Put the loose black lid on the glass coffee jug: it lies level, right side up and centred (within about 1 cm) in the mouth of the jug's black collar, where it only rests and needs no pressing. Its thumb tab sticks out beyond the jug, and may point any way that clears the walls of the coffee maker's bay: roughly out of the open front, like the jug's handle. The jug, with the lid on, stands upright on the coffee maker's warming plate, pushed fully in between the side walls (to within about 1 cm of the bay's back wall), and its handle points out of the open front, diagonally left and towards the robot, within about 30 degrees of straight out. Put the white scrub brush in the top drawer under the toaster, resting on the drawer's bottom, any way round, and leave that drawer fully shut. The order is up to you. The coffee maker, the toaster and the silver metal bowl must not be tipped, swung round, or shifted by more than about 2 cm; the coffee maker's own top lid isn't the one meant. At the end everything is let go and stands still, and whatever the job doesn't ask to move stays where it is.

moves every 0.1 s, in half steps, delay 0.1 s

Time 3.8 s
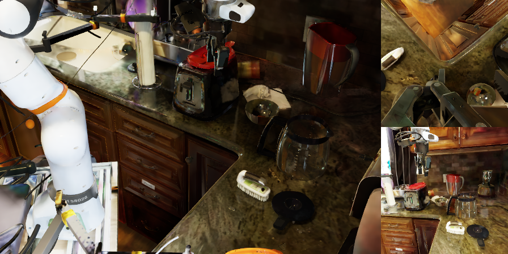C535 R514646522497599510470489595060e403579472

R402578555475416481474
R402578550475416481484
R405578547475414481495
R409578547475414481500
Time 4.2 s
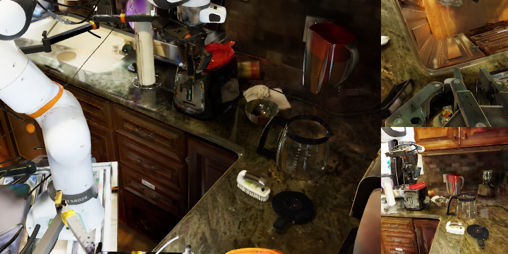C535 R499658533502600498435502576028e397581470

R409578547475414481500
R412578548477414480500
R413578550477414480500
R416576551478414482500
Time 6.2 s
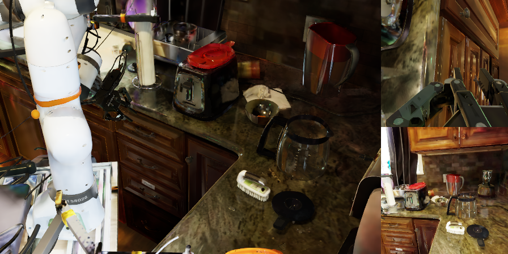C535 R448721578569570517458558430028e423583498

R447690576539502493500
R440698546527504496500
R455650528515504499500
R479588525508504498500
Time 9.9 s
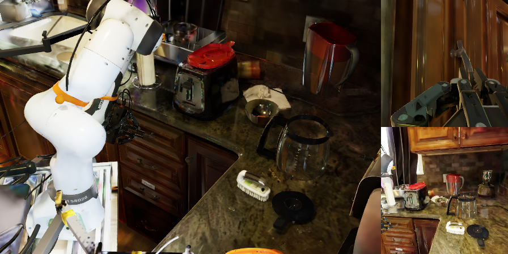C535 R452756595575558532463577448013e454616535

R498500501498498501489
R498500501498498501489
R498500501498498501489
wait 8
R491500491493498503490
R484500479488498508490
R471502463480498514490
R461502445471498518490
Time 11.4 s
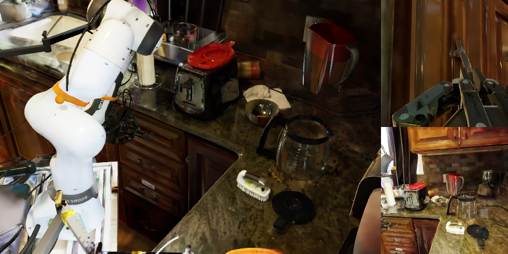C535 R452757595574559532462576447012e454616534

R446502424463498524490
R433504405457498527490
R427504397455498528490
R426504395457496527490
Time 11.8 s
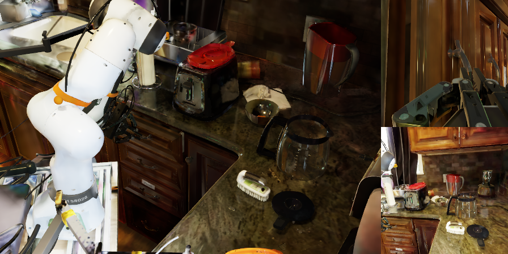C535 R448756589567571521454563437012e457613530

R433504404463496524490
R439506414466496522490
R452506432475496516490
R464506446481496511490
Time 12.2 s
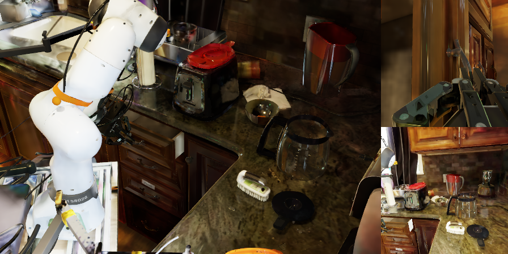C535 R442756582561578513449551430012e458610526

R471506456486498509514
R473506462487498506511
R473506462489498505511
R480502467491498504500
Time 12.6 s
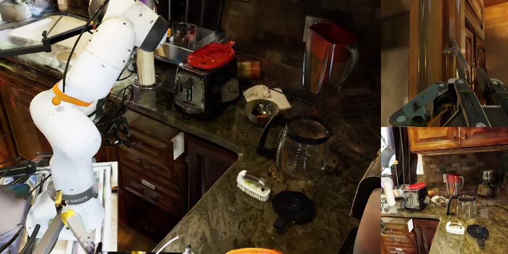C535 R440757580558581510448547428023e458609526

R484502470492498502500
R486502476
R491500480
R494500483
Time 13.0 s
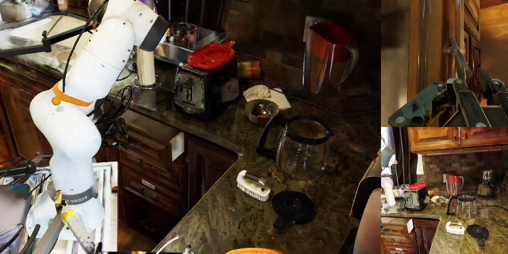C535 R439757578558581509449545427023e458609526

R496500486
R496500486
R496500486
R489490485493502503500
R482480484490502507500
R475470485486502509500
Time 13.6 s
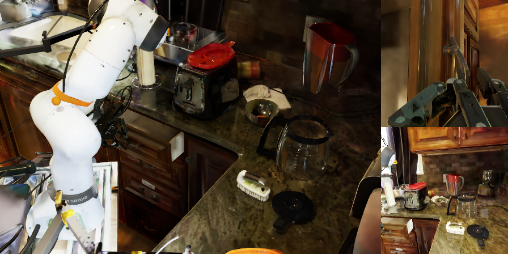C535 R438757577557582508448543426023e458609525

R475462490486500509500
R487440500490498507500
R503420505494498505500
R534396520500496500477
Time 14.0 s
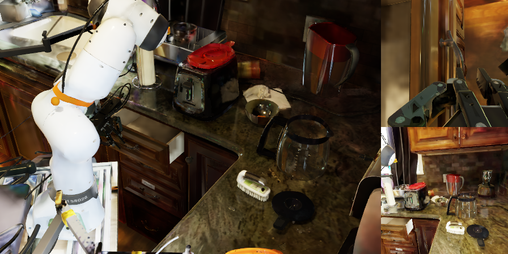C535 R432754575550586501445533424023e458606522

R560378529507496497477e433392399
R580398540517494490481e432406412
R589422538522494485491
R581448531523496483500
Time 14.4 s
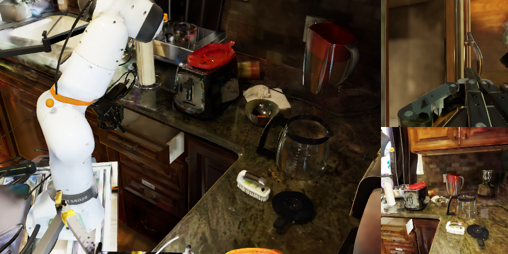C535 R438740582547588506444535425000e455597512

R568466528521494484500
R551476518516496486500
R545486516512500488500
R542492518511502490500
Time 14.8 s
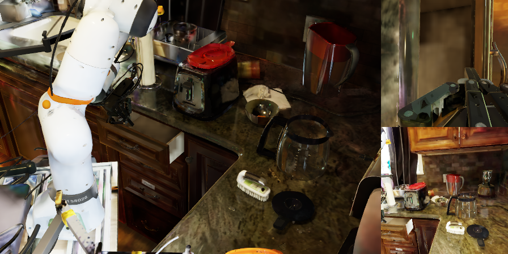C535 R444737585549586512448540425000e452593509

R541494521511502490500
R540494523509502491500
R537494527509502491500
R533494529510502493500
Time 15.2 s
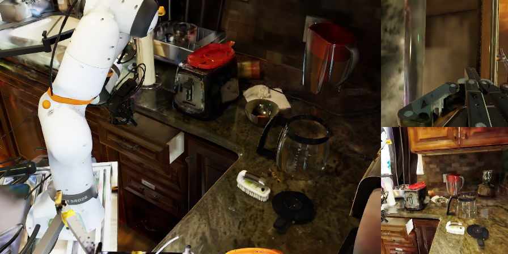C535 R447738586551585513449542425000e452593508

R531498532508502494500
R527498529508502494500
R521500526506502495500
R517500523506502495500
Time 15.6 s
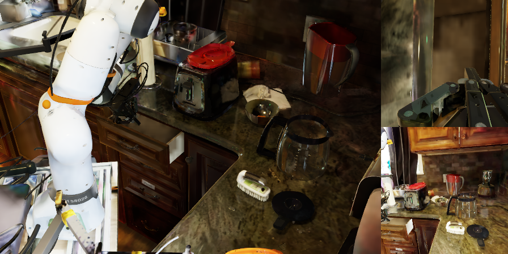C535 R450738587551585514449544426000e453594509

R514498520506502495500
R516496519506502495500
R516496519506502495500
R512498516506502495500
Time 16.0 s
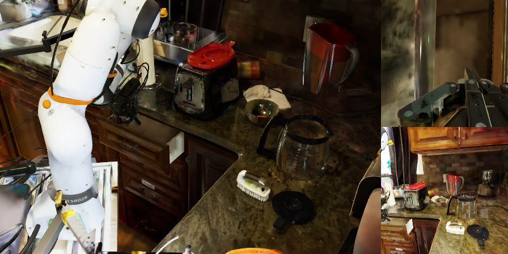C535 R451738589552584515449545426000e454594509

R508498512505502496500
R504500505
hold
R504498498
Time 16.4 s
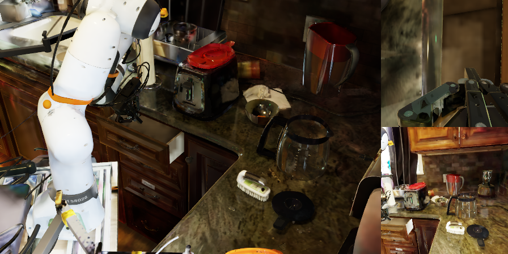C535 R451738590553583517449547428000e454594510

hold
hold
hold
R499512498
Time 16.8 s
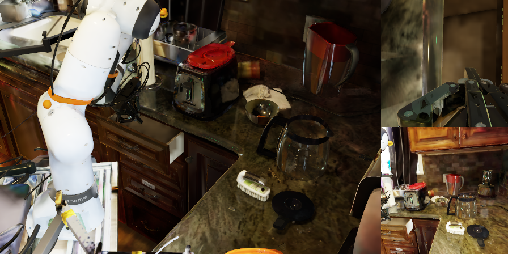C535 R452738590553583517449547428000e454595510

R499526498
R497540499
R497548499
R496538502
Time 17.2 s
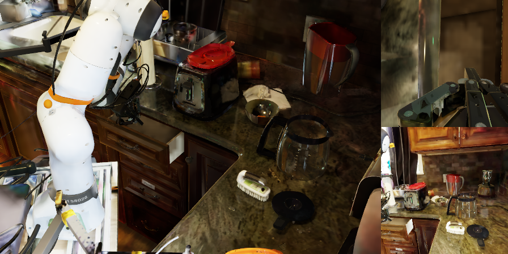C535 R452741590554582517450548428000e455597512

R497526504
R489516490
R480510476496500502500
R467506454490502502500
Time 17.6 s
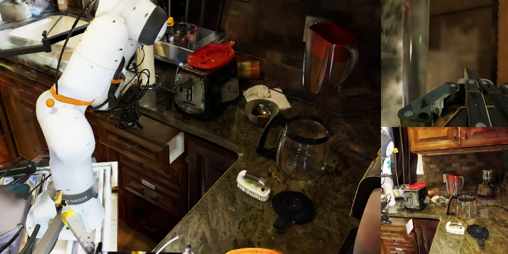C535 R451745589553583516449547428000e458600514

R458504434486502504500
R453500423480504505500
R450496417477504507500
R448496414475502507500
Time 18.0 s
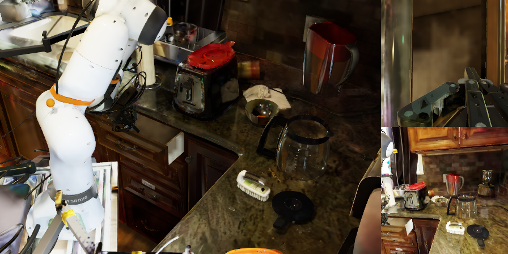C535 R447746584553584511447543427000e457599514

R458496425478500506500
R466494432480500505500
R474494439482500504500
R476492445482500504500
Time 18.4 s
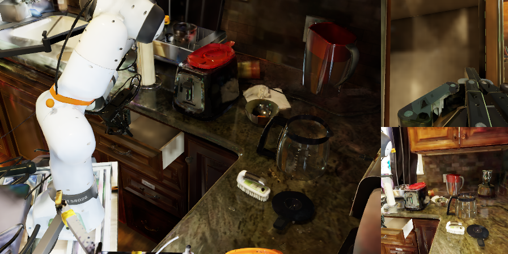C535 R442746578551586505446537425000e456599514

R480492448484498503500
R481490449484498503500
R481490449486498502500
R481490449486500502500
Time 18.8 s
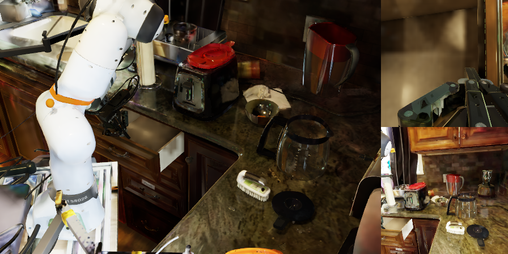C535 R440746575550587501445533423000e456598514

R482490453487500501500
R487490458487498501500
R489490463490498502500
R493490466492498502500
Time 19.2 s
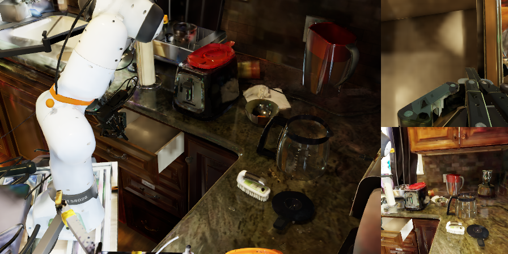C535 R439746573549587499444531423000e455598514

R494490468492498502500
R494490468492498502500
R495490471494498501500
R499492478
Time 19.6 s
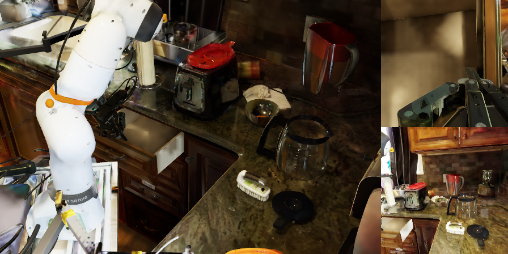C535 R438746571549587497445528422000e455597514

R501496488
R502498495
hold
hold
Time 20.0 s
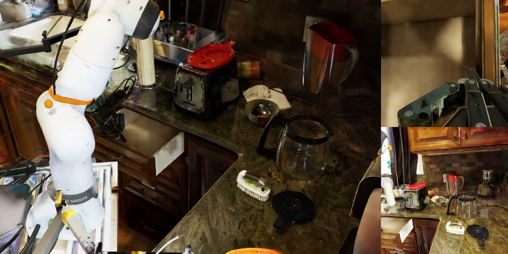C535 R438745569550586496445528421000e453596512

R499502503
R497502504
R497502504
R497500504
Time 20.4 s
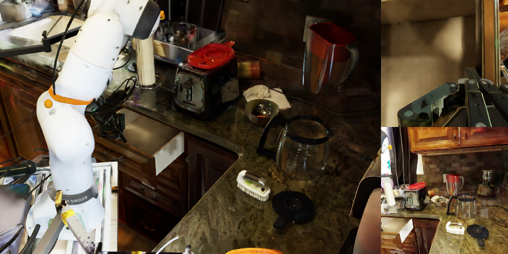C535 R438745569549587496445528421000e453595512

R497500504
R497500504
R497500504
R497500504
R499500503
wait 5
R506476513
R512452521
R521410521498500505540
R534374520495500509540
R544378513496498511540
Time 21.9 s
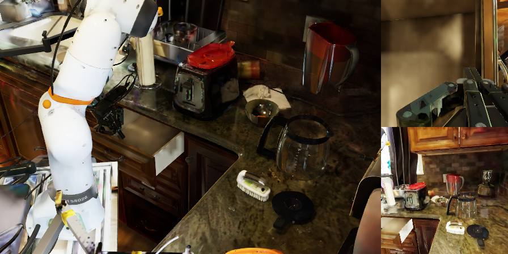C535 R436739571544590495443523421008e451592507

R555398499493496508532e409434397
R556434483493496503522e460466424
R555426476486496518513
R564410472487496533500
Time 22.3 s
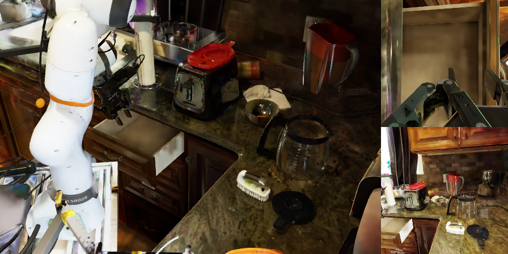C535 R442723572538592492443517419045e444584490

R579388470487498544500
R598384465498502547500
R610390457505502544500
R618402445513502538500
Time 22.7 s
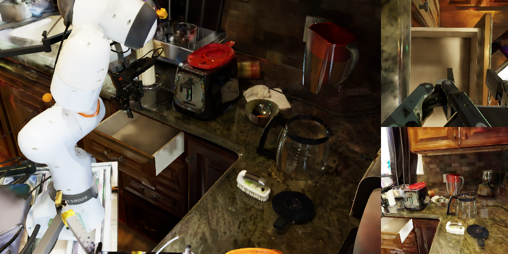C535 R453712567525596487443504418046e455587475

R620412439514502531500
R624420435516502524500
R627426432516500519500
R631434425513500514500
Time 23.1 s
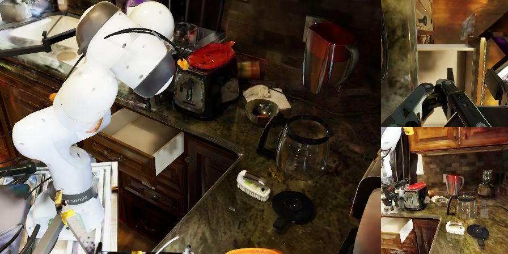C535 R472700557507600493441498419046e466599447

R634440417512500512500
R631450407511502508500
R629458399509502505500
R625468390
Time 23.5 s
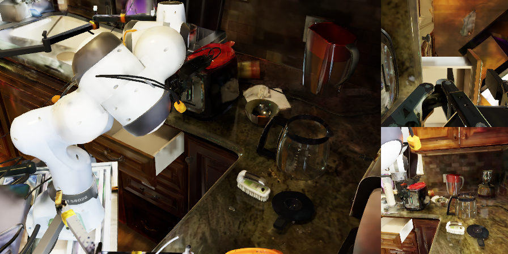C535 R489694545500600499441499419046e464608431

R622478383
R619486378
R618492374
R619496371
